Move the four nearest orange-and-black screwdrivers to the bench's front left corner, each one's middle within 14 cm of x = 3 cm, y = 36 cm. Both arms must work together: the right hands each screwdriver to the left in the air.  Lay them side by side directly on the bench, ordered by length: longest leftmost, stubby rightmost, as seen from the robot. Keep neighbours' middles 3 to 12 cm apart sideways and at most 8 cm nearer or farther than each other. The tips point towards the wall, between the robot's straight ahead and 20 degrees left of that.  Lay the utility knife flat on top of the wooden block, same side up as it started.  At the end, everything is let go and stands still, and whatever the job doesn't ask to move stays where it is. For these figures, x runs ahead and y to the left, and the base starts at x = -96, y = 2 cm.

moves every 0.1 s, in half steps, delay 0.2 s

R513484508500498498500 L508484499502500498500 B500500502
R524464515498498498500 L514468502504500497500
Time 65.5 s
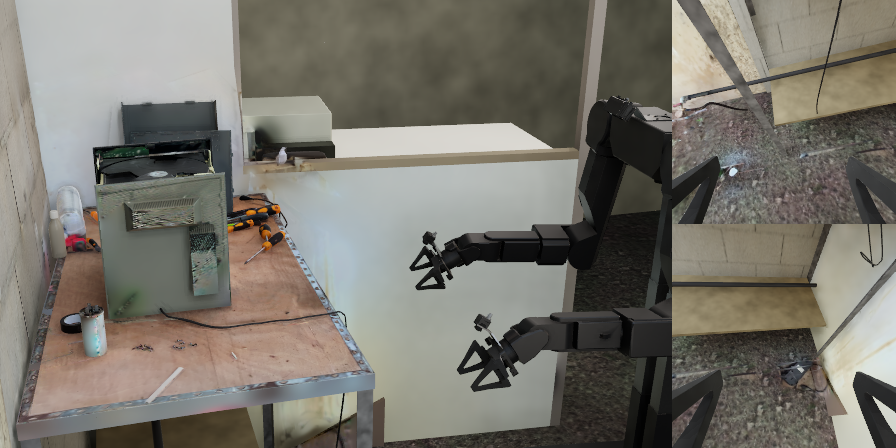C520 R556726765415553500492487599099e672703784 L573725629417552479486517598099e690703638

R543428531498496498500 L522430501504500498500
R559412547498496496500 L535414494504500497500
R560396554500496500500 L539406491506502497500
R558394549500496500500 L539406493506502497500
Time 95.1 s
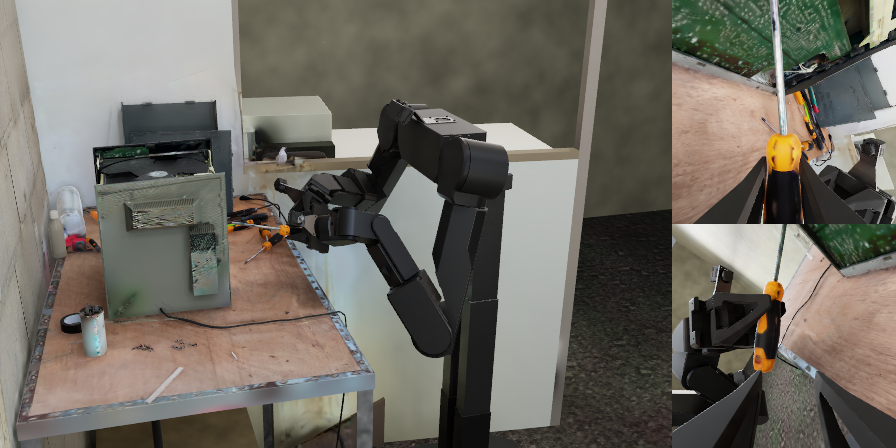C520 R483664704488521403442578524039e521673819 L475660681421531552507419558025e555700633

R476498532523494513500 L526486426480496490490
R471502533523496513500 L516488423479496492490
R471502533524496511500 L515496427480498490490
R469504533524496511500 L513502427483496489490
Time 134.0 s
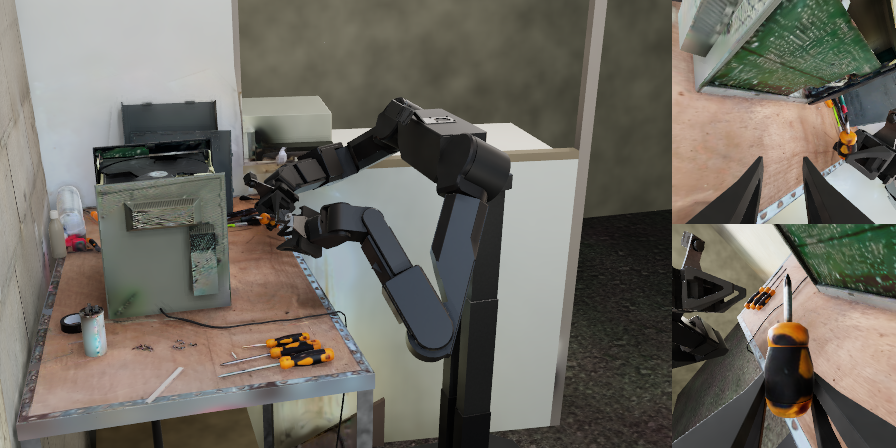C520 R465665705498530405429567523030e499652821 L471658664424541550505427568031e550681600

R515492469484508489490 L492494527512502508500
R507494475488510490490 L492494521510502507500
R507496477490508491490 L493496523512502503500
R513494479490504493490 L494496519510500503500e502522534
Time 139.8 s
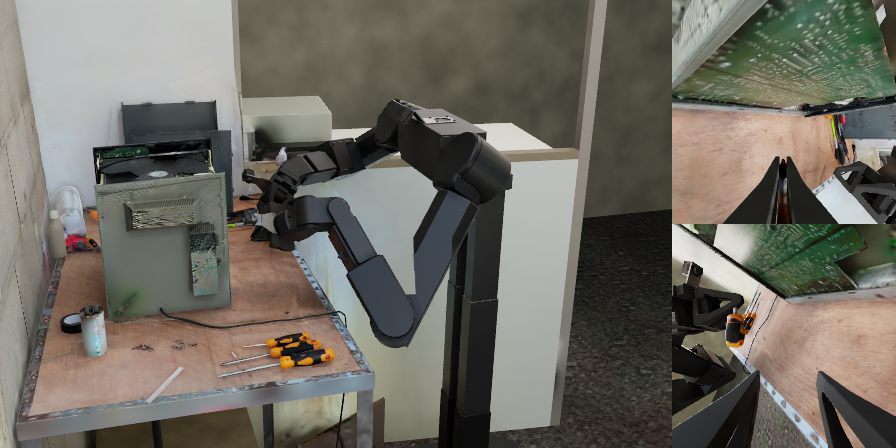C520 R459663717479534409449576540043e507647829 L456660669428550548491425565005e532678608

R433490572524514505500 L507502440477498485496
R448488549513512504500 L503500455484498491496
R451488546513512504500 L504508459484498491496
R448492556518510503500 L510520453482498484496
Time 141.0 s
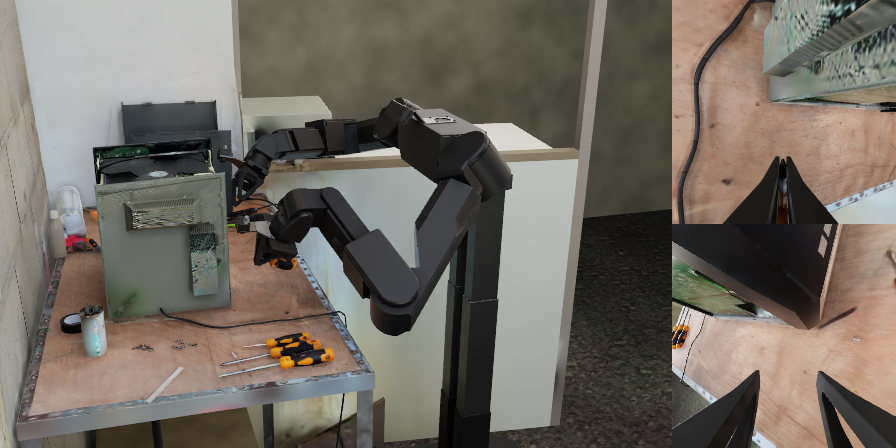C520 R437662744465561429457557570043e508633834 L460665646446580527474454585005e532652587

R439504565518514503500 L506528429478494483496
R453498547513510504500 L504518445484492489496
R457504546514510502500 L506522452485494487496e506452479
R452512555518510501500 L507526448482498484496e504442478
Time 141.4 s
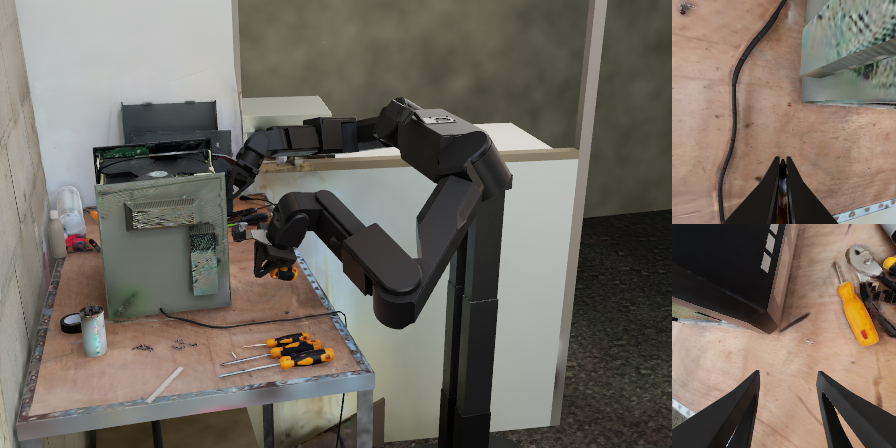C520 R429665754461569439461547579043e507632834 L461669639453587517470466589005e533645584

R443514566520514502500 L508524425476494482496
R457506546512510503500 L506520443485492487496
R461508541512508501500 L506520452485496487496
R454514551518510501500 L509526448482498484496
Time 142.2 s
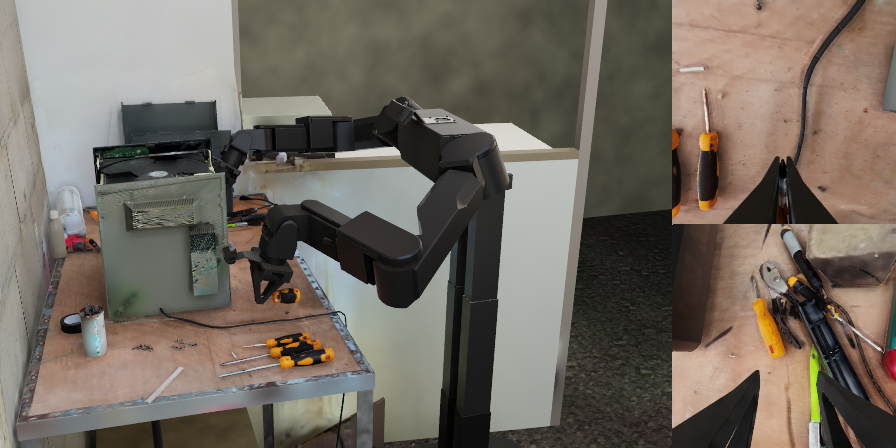C520 R415670773455580462471527592043e503631832 L463678624471596498465492593005e532631580

R444514563518514501500 L506512464490496493496
R460510542510510501500 L509512471493496494496
R466510538510508501500e485512487 L504504478
R463508539514508502500 L503500484e504480495
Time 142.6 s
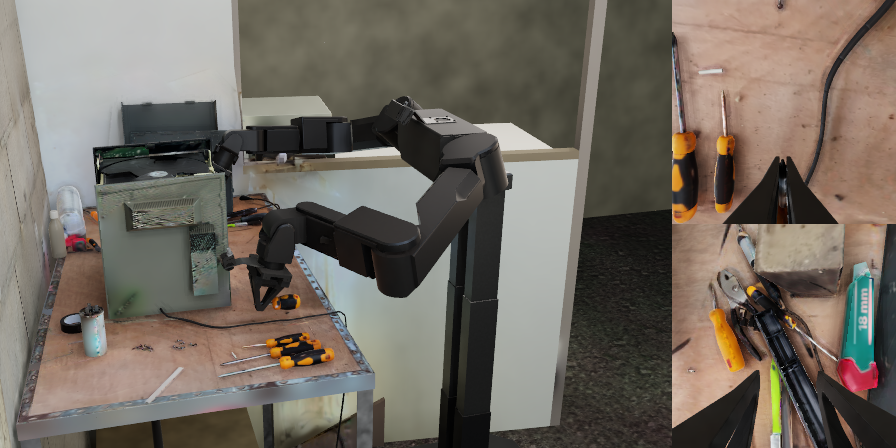C520 R408672782452584473475516595043e500631830 L464680620475596492464498593005e531625579

R462506537510508501500 L505500485e504478495
R464498535510508503500 L503498482
R471500533510508503500 L505502485
R480504519506504500500 L506506493
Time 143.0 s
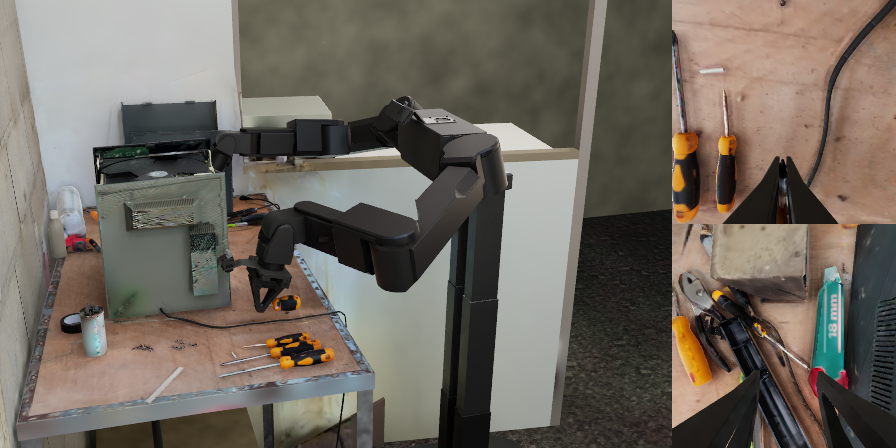C520 R403674789452586482479508597043e498633828 L464680619475597491464499593005e531623579

R483502514504504499500 L505506497
R481500515506504502500 L503504497
R483500516506504502500
R483502514506504502500
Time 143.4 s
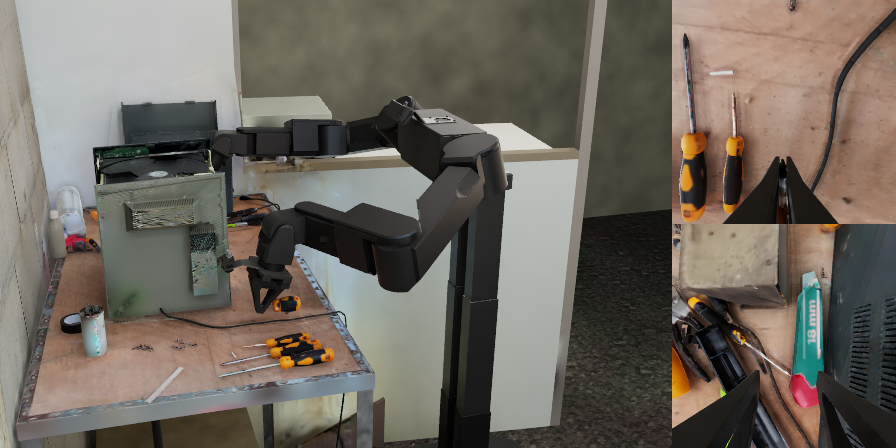C520 R400675792452586486481505598043e497633827 L464679618475596491463500593005e531623579

R483500514506502502500 Le498486499
R484500512 Le498486499
R486498511 L495490494
R489496507 L496492499
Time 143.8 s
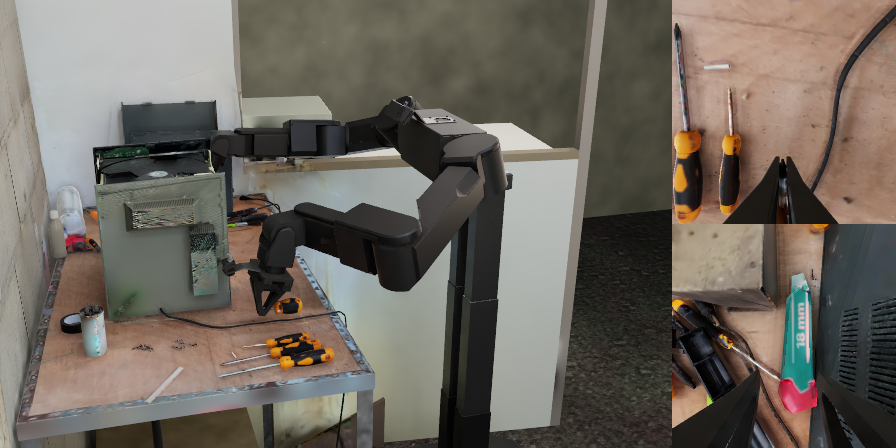C520 R399676794451587490482502598043e496633827 L465681618477597492463499593005e531622579

R493496504 L496494501
R491496502 L498494501
R491496502
R493496502
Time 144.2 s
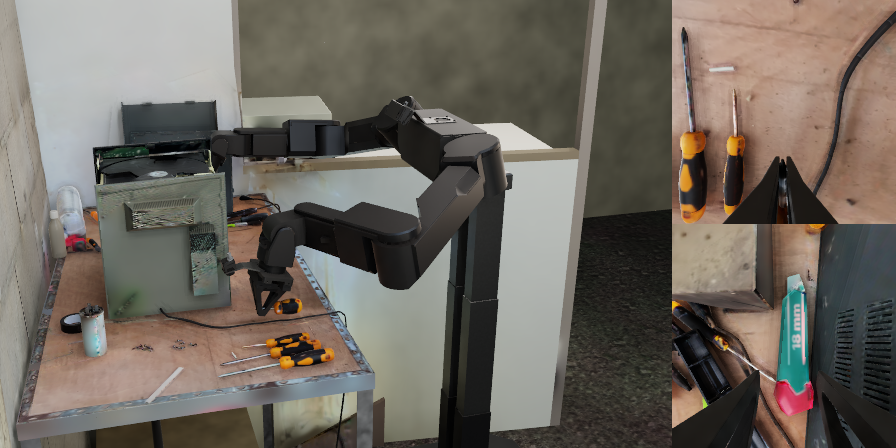C520 R398676795451587490483502598043e495633826 L465680617476597490463500593005e531622579

R496496501
hold
hold
hold
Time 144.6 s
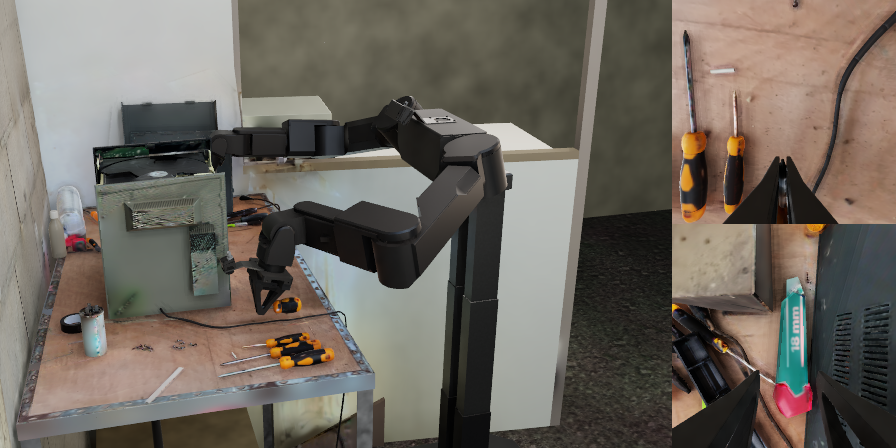C520 R397676796451587491483501599043e495633826 L464680617476597491463500593005e531621579

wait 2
R483524501 L500516500
R466550502502502501500 L500532500
R474548503 L504536501
R483542501 L508544502
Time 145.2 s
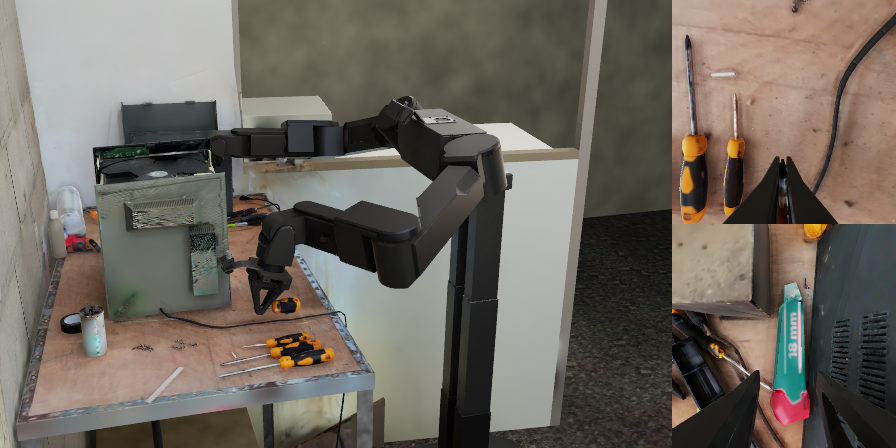C520 R395678796450586491482500598043e494633825 L464680617474596490463500593005e531621579

R477534506 L503542503
R479536506 L505544506
R484538497 L505542504
R487524500 L503534505
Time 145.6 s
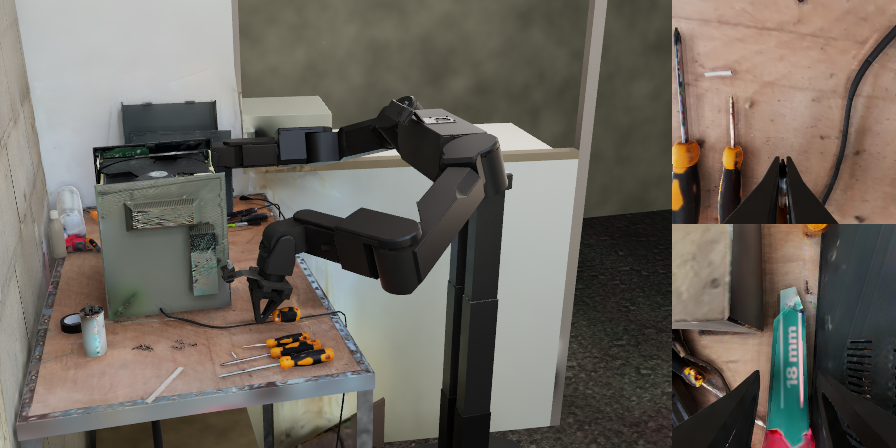C520 R390686795450586492483500599043e489637820 L464686616475596490462500593005e532624579

R491516503 L503528503
R494508505 L504522507
R499504504 L504518507
L502514507
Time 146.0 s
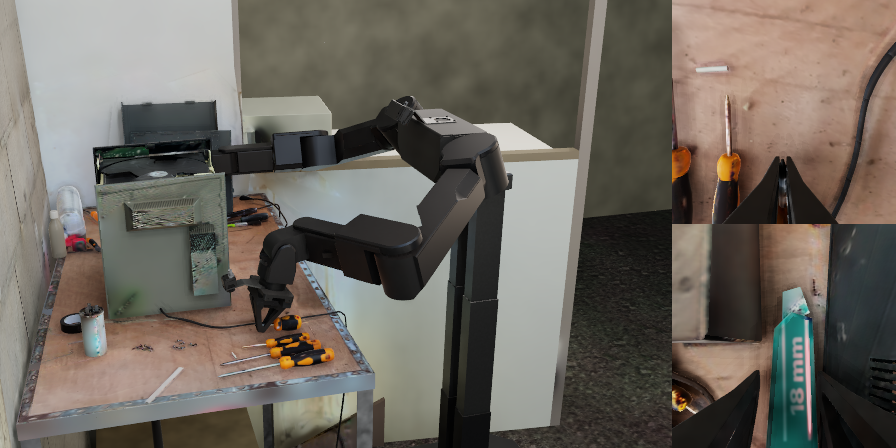C520 R387691795451587492484500599043e487639817 L465689616476596490462500592005e532627579

L502514507
L502514507
R499500502500500500460 L502514507501500498516
R499500502500500500460 L502512507501502498516
R501500502500500500469 L498506506500502500513
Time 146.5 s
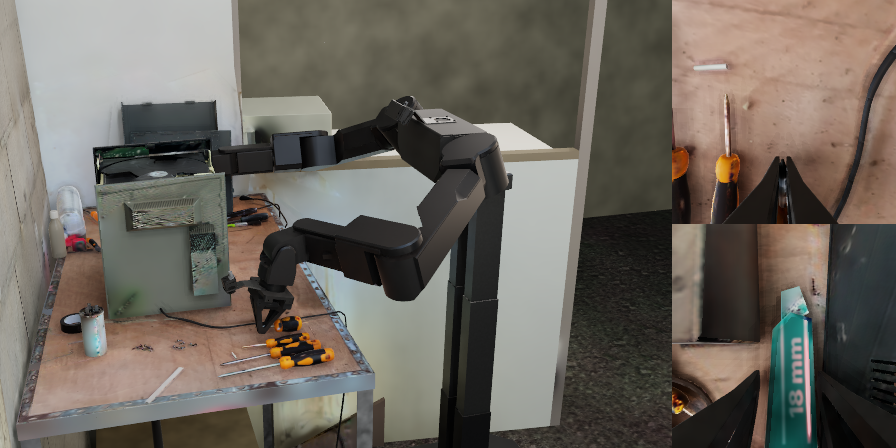C520 R387691795451587492484500599037e487639817 L465690616476597490461500592006e532627579

R502500501500500500469
R500500500500500500469
hold
hold
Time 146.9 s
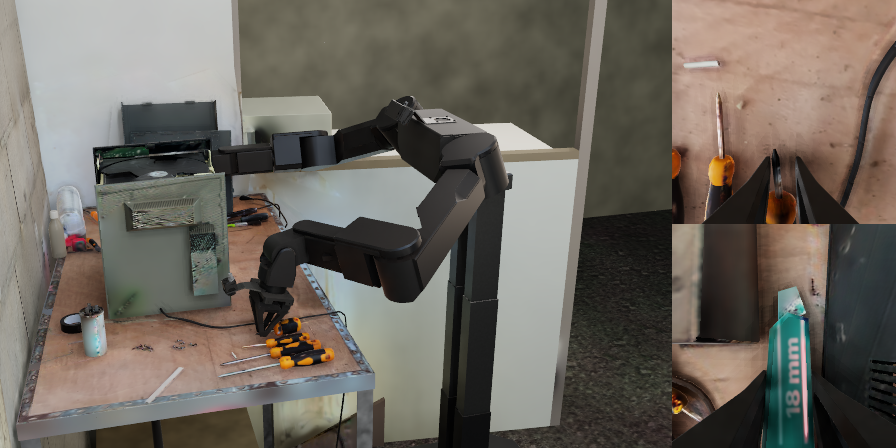C520 R387691795451587492484500599032e487639817 L465691616476597490462500593019e532628579

R501490502 L500486500
R501482504 L500474500
R498458506 L499448502
R495434509 L496424499
R493404510 L517414492496506513500
R495394511 L542426485495508517500
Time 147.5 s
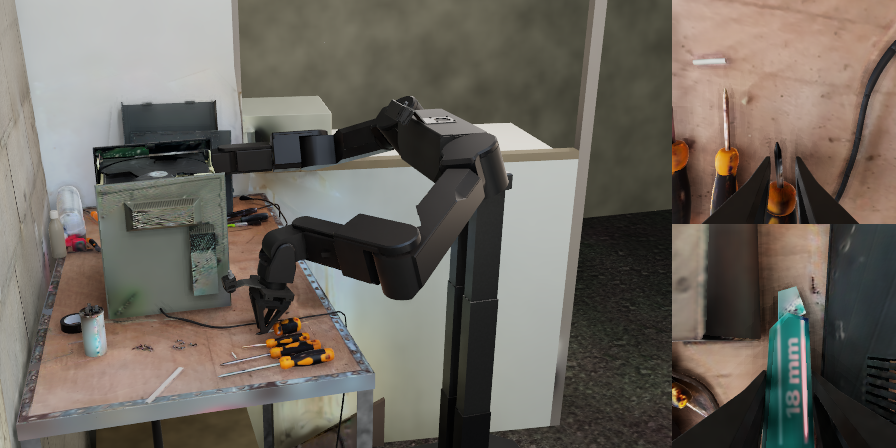C520 R388689795453588492483500599032e486638817 L465687616478597491461500592019e532626579

R484414491 L566438476493508517500
R473436471498498506490 L562438474492508521500
R474462467 L549448489495510517500
R465480450498496501490e465508463 L549452489495508515500
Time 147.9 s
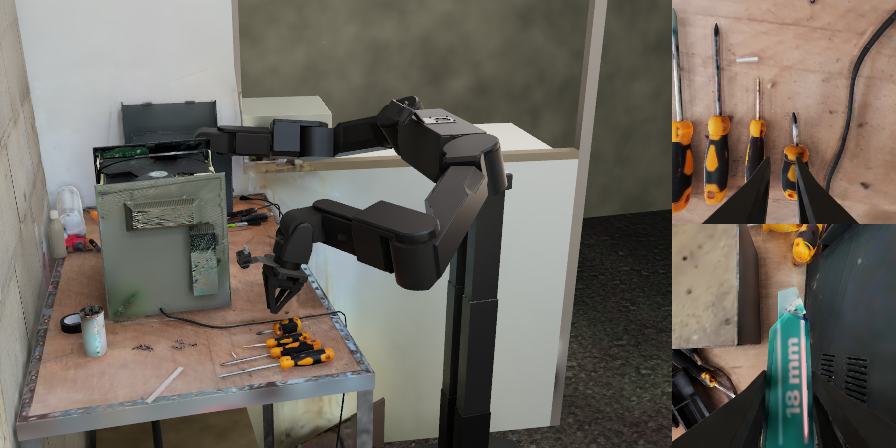C520 R387675797452587493484499599032e486632819 L471677614470595488463500593019e539620575

R460492446498496499490 L550446486495508517500
R459492440494498500490 L550448486495508517500
R460484451498498501490 L546450484495506517500e574490482
R465488463 L540456491496508513500
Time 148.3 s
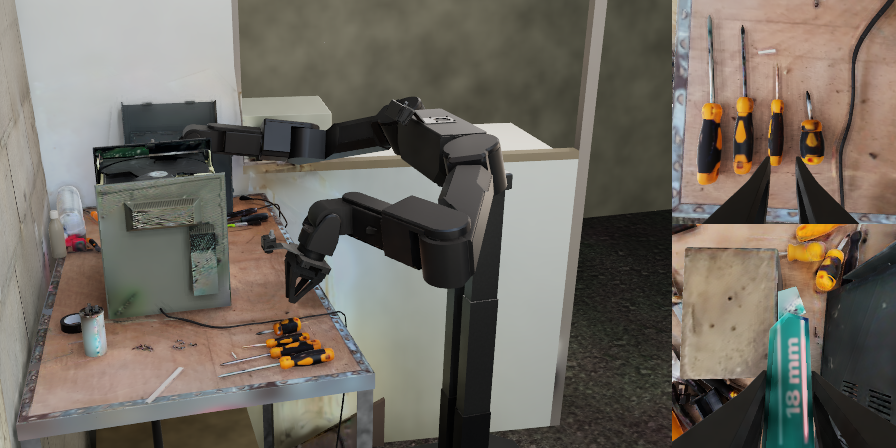C520 R380670787452587491481499598032e479633811 L482669611459590487468500595019e553617570

R470494466 L543472494497506510500
R477498472498498499490 L540480493498504506500
R482496478 L534486498499504504500
R486494485 L526486495499502504500
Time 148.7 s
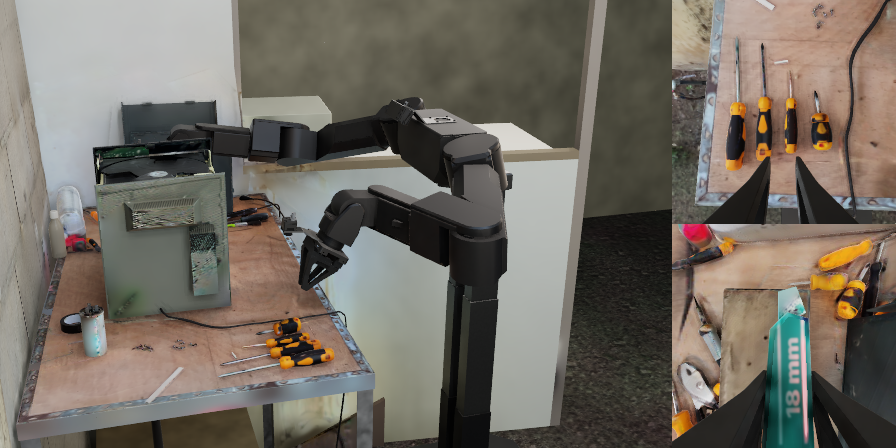C520 R373668778451587490479500598032e473631803 L488660608450585485472500596019e565615567

R488494486 L525490499499504502500
R488494484 L523492499499502502500
R488494484 L523492499499502502500
R488494484 L521492500499502502500
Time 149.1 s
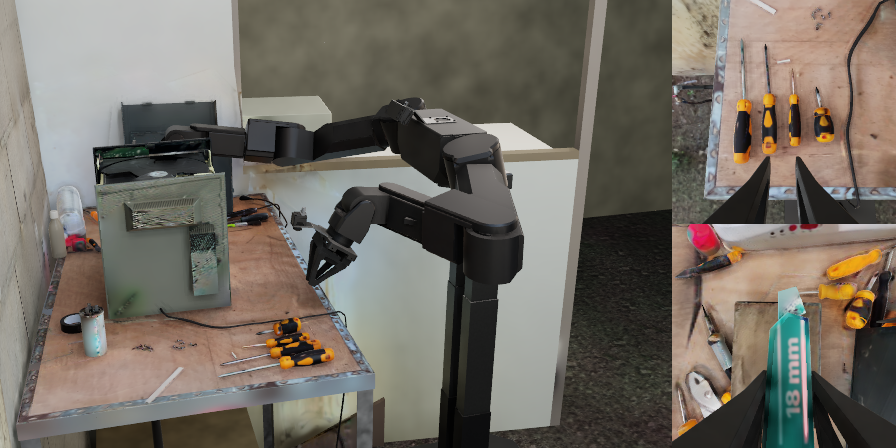C520 R371668775452587489479500598032e470630800 L491658607447583485473500596019e570614567

R490494485 L521492498499502502500
R491494487499498502490 L519494499
R495496494 L516498501
R498496499 L511500503
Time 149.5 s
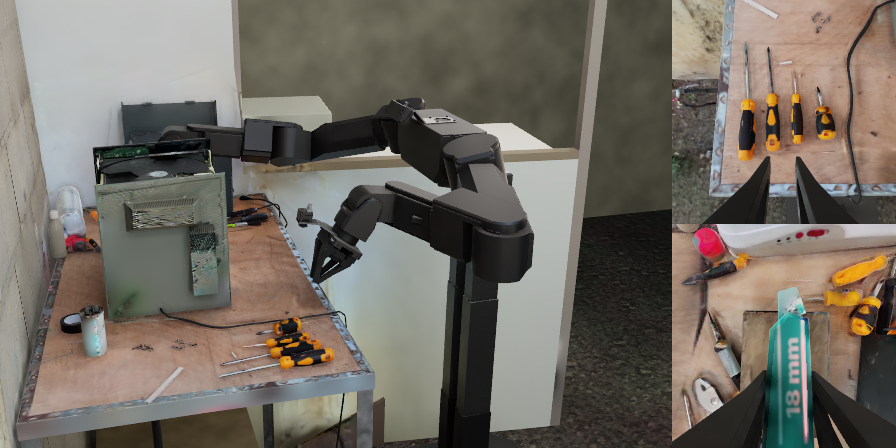C520 R369668773452587489479501598032e469630797 L493656606445582485474500597019e574613567

R498496499 L511500503
R498496499 L511500503
R498496499 L508500500
R499496498
